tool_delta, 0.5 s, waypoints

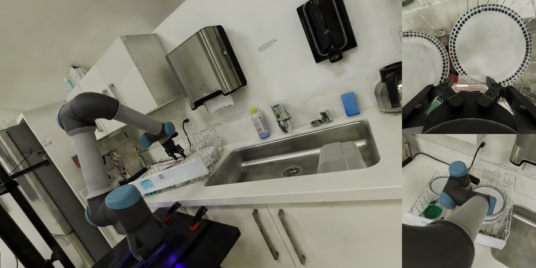R -308 317 1267, 16 98 14, 76 -3 -65, 85. Camera 572, -9 18 98, 89 45 0

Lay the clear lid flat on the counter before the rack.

R489500523500500500500
